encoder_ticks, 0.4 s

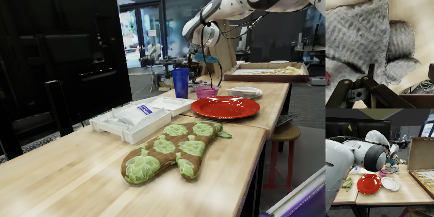R joints -14 45 4 -71 14 125 -18, 787 -105 53, 20 22 -95, -1 97 22, 80. Camera -62 564 284, 82 -47 -33, -52 -85 -9
1884,2558,2098,1238,2209,3475,1839,80

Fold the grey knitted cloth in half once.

1885,2552,2096,1231,2207,3475,1843,80
